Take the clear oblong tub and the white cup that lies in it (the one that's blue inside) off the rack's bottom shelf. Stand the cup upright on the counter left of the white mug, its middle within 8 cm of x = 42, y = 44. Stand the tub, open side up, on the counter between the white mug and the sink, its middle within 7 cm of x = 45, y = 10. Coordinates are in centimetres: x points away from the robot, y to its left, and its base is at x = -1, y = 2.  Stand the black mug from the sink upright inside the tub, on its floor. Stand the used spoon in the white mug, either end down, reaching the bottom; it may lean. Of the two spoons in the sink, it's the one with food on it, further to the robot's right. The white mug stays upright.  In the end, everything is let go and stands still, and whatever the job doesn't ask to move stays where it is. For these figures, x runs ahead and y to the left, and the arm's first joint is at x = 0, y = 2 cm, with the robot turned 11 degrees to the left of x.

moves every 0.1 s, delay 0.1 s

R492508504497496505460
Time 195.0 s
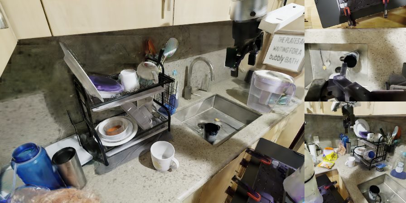C531 R577550375524597508418525448087e658490301

R484515509494492511460
R477523513490488516460
R474529515488486520465
R472531516487485521474
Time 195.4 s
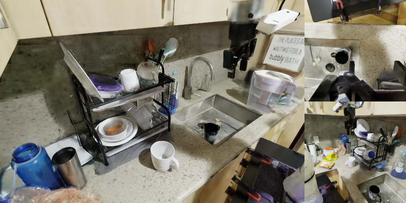C531 R573553378515599505420515442061e658490303

R471531515487485521483
R470531514487484522493
R469531514488484522500
R468531515490485523500
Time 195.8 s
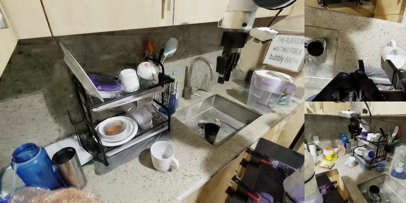C531 R565562383494600493429490430039e659488309

R467531515491486524500
R467531516493487525500
R467532516495488526500
R467532517498490527500
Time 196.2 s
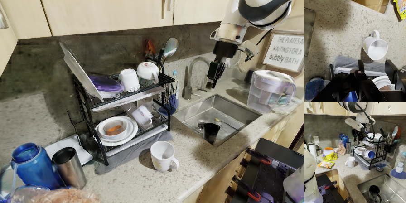C531 R555571388472594481444468424040e657487317

R467532517500491527500
R468531517502493527500
R469531517504495527500
R471530517506498527500
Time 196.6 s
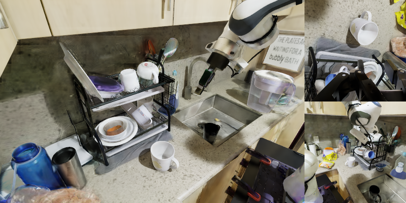C531 R544581394446581477463453420040e654485326

R472530517508500527500
R474529517509502526500
R476528518511503526500
R477527518512504525500
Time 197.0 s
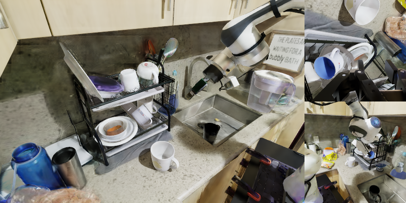C531 R535589398425563482476448418040e648485334

R478527519512504524500
R475528520513504523500
R472528520512504524500
R466529521512504522500
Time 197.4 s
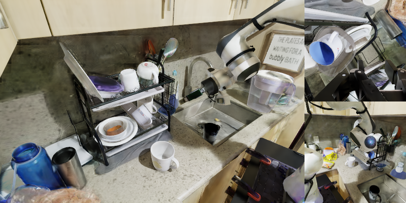C531 R528596401410543492485451414040e636486341

R462530522512504520500
R458529520510503514500
R459526516508501509500
R464521512506500505500
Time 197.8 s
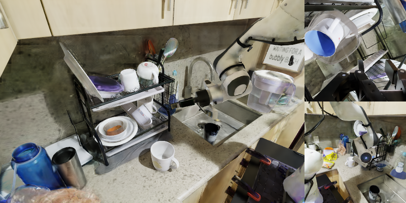C531 R520602405404527498489455412040e620489345

R468515509505500503500
R472510507504500502500
R477506505503500501500
R480504504
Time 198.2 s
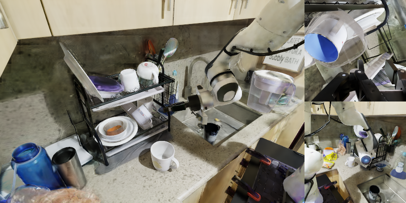C531 R512608406403525498490457410040e607493347

R484502503
R487502503
R488502503
R488502503
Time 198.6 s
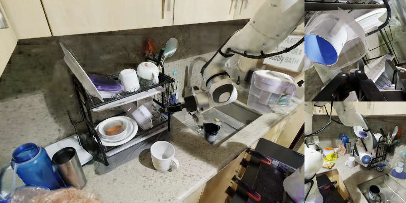C531 R508609407403525498491457410040e604495347

R487502503
R488502502
R491501502
R494500502
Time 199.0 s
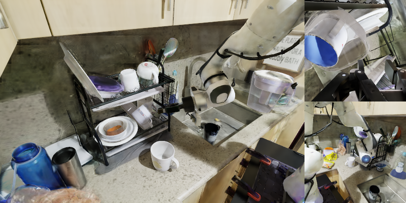C531 R506610407403525498491458410040e602496347

R496499502
R496498502
R496498502
R497499502
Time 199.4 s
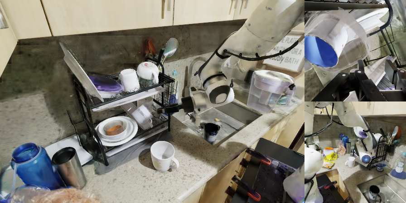C531 R505610407403525499491458410040e601496347

R498500501
hold
hold
hold
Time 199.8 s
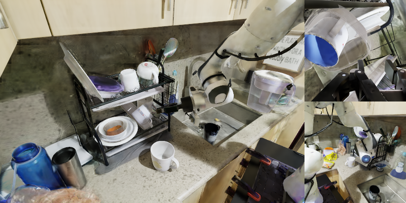C531 R504610407403524499490458410040e601496347

hold
hold
hold
R490503499
R480507499
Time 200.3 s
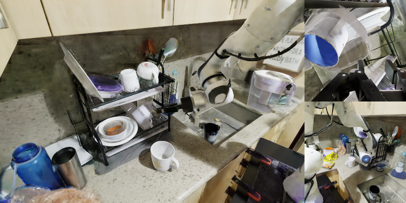C531 R504610407403524499490459410040e600497347

R470512499
R465516499
R473515500
R476514502
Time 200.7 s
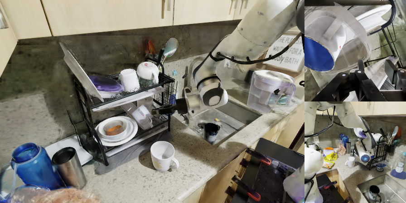C531 R497611406403523499491459409040e596499347

R479512503
R483508504
R484507504
R486506503
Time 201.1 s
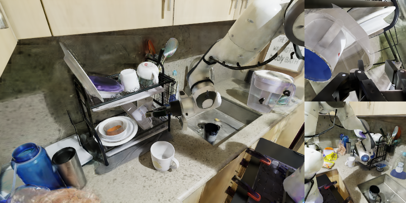C531 R490614406403522498492459409040e591503348

R487506503
R488506503498501498500
R490506503498501498500
R491506503498501498500
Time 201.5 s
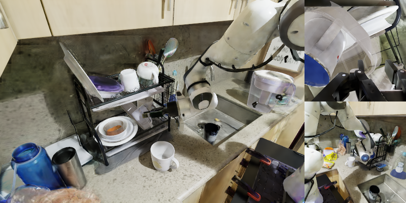C531 R487615406402522498493460409040e589505348

R491505503498502497500
R491505503498502497500
R494504502497501498500
R496503502497501498500
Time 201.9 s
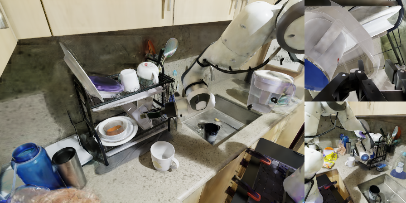C531 R484616406403522499492461408040e588506348

R499503503497501498460
R500502503497501498460
R500502503497501498462
R500502502497501498472
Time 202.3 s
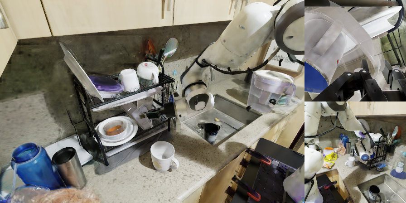C531 R484616406403523498492460409025e587506348

R501502504498502498479
R501502504498501498479
R501502504499501498479
R501502504
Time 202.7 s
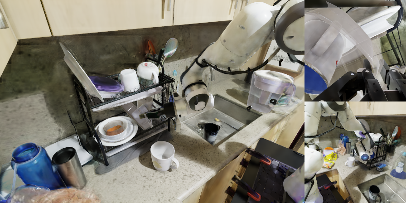C531 R483616406403523498492459409021e587506347

R501502504
R501502504
R501502504
R501502504
R501502504
R501502504
R501502504
R501502504
R501502504
R501502504
R501502504
R500496501502501496490
R499490498504501493490
R499484492506501490490
R499478486508500489490
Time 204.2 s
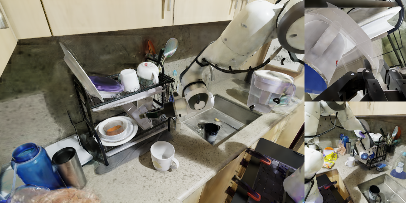C531 R484616406404528501488461409020e589504346

R501475477511499488490
R503473468513498487490
R509475462516497485490
R514476458517496483490
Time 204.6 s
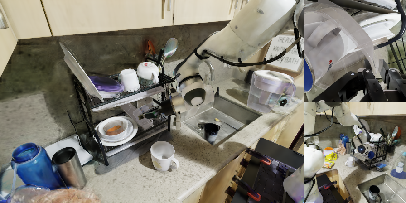C531 R483614402409541505481470406020e592500341

R521479457518495482490
R526481457518495482490
R532483458516494486490
R535484459514494489490
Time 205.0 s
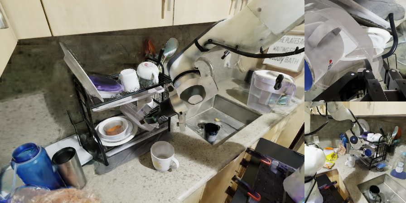C531 R487613390420559512478489403020e598496334

R539485461511494493490
R541484463508493496490
R543483465506493499490
R544482467505493500490
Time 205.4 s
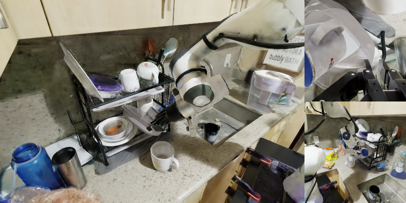C531 R496613379427566515480500402019e605492332

R544481467505493501490
R544481467505493501490
R544481467505493501490
R544481467505493501490
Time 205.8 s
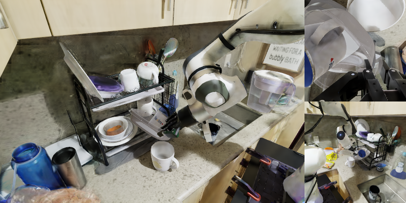C531 R507613370429569514483503401019e614488332

R546482473507494500490
R550484480510496499490e551490463
R556488489512498496490e547493453
R562492497514500493490e544495447
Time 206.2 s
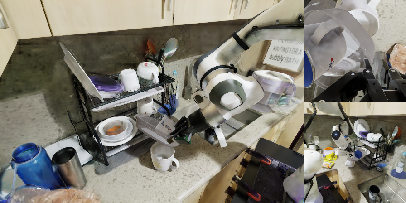C531 R517613360431571511487503401019e624486329

R565497509515503491490e537498443
R563499519515505491490
R555499528515507492490
R549500533514508492490
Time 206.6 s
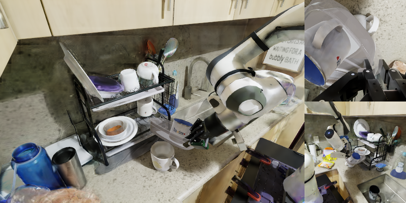C531 R534616360441578520484512402019e629485319

R545502536514508491490
R542504537514508491490
R539510536514508491490e484514452
R538514535514508491490
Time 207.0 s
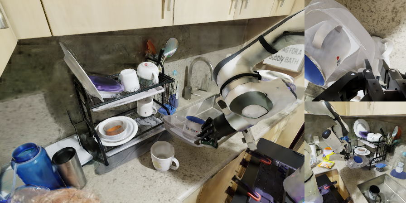C531 R545619366450581529477520405019e627486312

R533522531512507492490
R529527529511506494490
R519533524510504496490
R512538521508502498490
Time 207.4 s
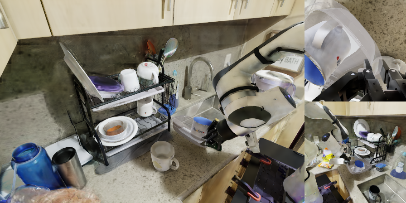C531 R554629371460584537473528408019e617491303

R508540518508501499490
R506539517507501500490e454546447
R505528517507501500490
R505524517507500499490
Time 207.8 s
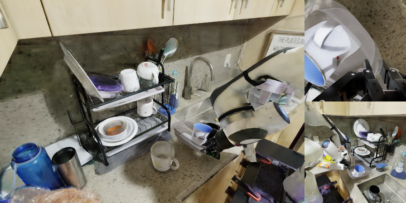C531 R555639371460583539472529408019e608497297

R503521517506500499490
R502516516505499500490e481539459
R500515515504500500490e484540459
R500513514504499500490
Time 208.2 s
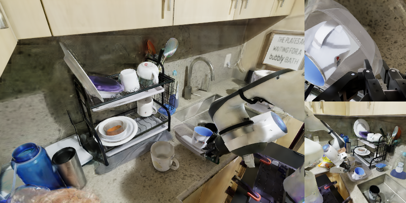C531 R556645373461583541471531409019e601506287

R500514511504499500490
R500513510503499500490e491540463
R500510509e495536466
R500510508
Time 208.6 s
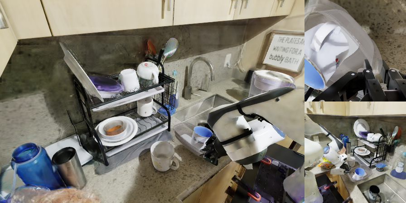C531 R556648374461582542471533410019e599512280

R501511507
R502513506e499538467
R502511506e501537468
R503509505
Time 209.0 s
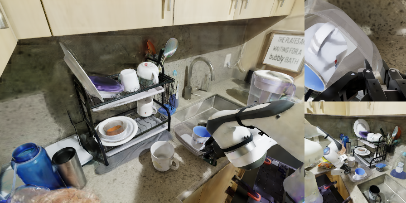C531 R555650374461582543471533410019e598517276

R504507505
R504505504
R504505504
R504504504
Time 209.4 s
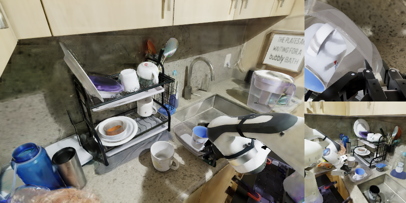C531 R555651375461581544471534411019e599523271

R504503503
R504503502
R503502501
R502501499
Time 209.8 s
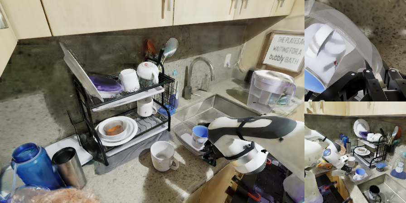C531 R556652376461581543472534410019e598525269

R501500498
R501500498
R501500498
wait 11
R499500499500500500524
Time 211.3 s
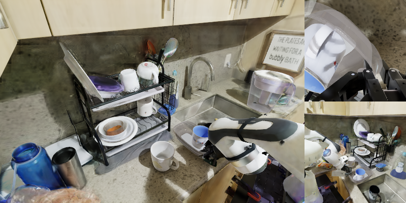C531 R556652376461581543472534410019e599526269

R499500499500500500524
R499499499500500500524
R499499501501500500516
R500498503501500500507
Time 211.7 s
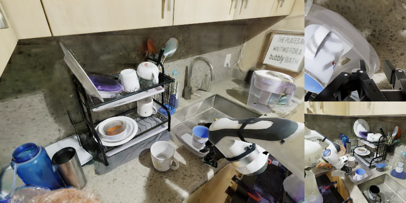C531 R556653375461582542472533410039e599525269

R500498504
R500498504
R499498504
R499498504
R499498504
R499498503
R499498503
R502489499500499498500
R505479495498500496500
